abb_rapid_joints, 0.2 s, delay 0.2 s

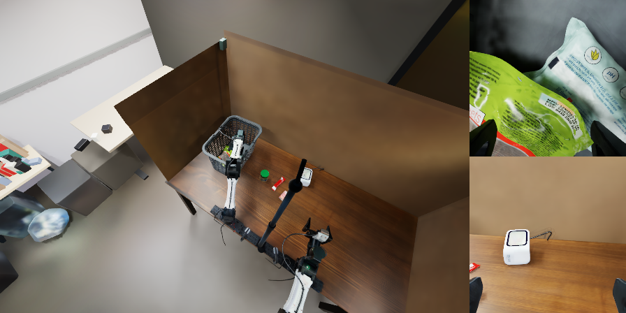R joints 4 1 1 0 -6 1, 243 -217 203, 99 17 1, 17 -99 -2, 104. L joints 26 138 127 -66 -15 11, 448 525 91, 10 32 -94, 30 -91 -28, 70. Camera -250 27 1274, 46 33 -82, 58 -82 0
T_ROB_R: MoveAbsJ [4.3,0.6,1.5,-0.1,-5.7,1.3], vmax, fine, tool0;
T_ROB_R: g_MoveTo 103.8;
T_ROB_L: MoveAbsJ [26.1,137.8,126.7,-65.8,-14.9,11.1], vmax, fine, tool0;
T_ROB_L: g_MoveTo 70.5;

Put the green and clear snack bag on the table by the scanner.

T_ROB_L: MoveAbsJ [26.1,139.9,127.1,-66.1,-14.1,12.5], vmax, fine, tool0;
T_ROB_L: g_MoveTo 0.0;
